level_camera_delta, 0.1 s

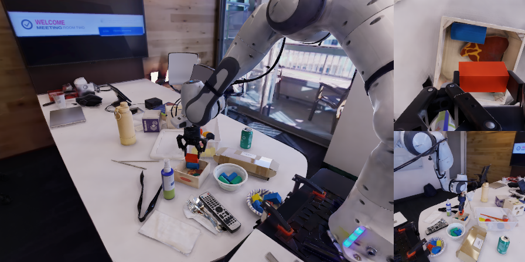R -18 542 784, 1 100 0, 96 -1 -27, 59. Camera 663, 0 47 88, 100 -1 0

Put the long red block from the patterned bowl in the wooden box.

R503521501500499501460
